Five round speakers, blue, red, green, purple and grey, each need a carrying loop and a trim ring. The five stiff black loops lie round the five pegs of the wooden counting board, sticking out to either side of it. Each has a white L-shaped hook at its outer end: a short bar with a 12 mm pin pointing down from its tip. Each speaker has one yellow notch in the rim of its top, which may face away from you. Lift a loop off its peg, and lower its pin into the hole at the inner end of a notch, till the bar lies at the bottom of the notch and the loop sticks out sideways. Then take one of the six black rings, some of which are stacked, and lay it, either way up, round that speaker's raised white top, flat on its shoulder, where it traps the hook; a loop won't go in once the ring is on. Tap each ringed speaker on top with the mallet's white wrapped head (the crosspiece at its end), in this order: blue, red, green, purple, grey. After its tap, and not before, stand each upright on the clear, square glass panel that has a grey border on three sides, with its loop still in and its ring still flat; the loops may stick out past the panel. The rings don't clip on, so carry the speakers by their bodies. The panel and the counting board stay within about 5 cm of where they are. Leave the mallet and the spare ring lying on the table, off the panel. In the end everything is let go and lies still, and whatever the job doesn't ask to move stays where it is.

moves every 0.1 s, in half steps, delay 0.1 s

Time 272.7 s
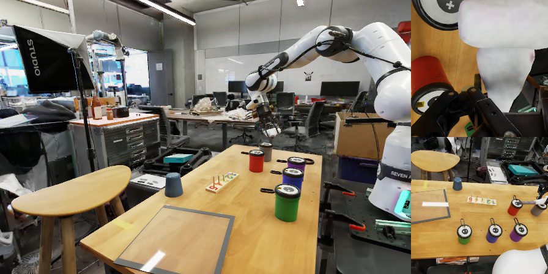C513 R592565527527584452589459478046e630464465

R496524507
R496524505
R494524505
R496522505
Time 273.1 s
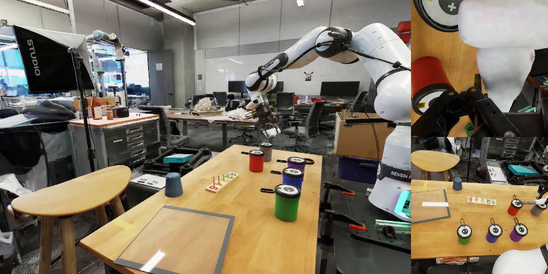C513 R591566528527583452589459479046e630465466

R497516503
R497508503
hold
R500496500
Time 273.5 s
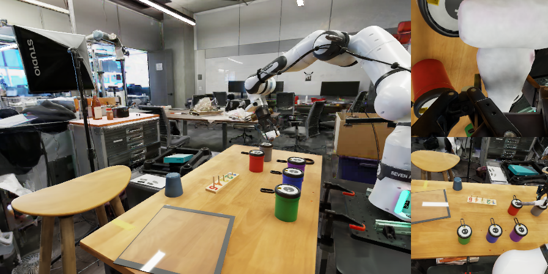C513 R591569528527583451589459480046e630467467

R501494498
R501496498
R503498497
R503498497
R503498497
R503498497
R503498497
R503498497
R501510496
R501524496
R501536496498502499490
R501546498
